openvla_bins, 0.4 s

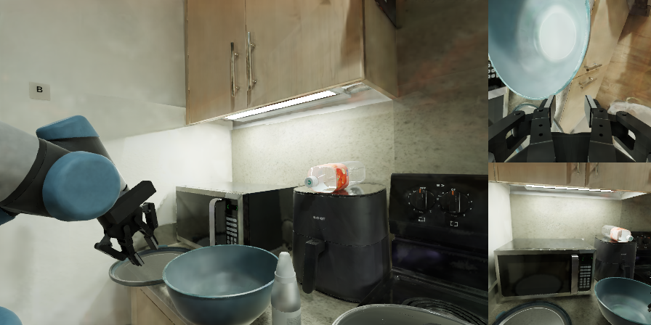R -218 193 517, 28 86 42, -43 51 -75, 35. Camera 381, -2 -100 0

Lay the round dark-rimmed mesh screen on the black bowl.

126 126 129 130 125 128 107
